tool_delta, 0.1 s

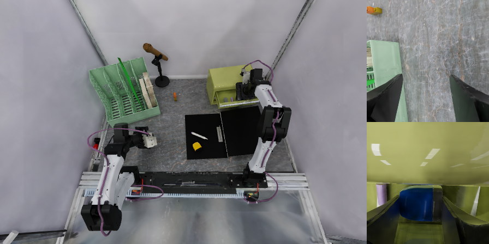R 334 846 648, -12 83 55, 99 6 13, 52. L -216 817 387, 64 57 52, 13 59 -80, 61. Camera 948, -3 87 49, 100 3 0

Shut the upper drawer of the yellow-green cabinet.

R508506500495504499459 L500500500500500500501
